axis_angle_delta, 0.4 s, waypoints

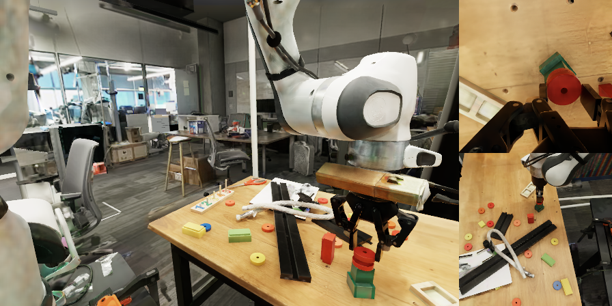R 518 -161 94, -2 -1 -100, -3 100 -1, 36. Camera 78 -290 375, 63 75 -22, 76 -65 -3

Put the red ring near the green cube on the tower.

position: 0.2 0.2 -0.6; rotation: 0.63 -0.58 -0.51 1.1; gripper: 0.0
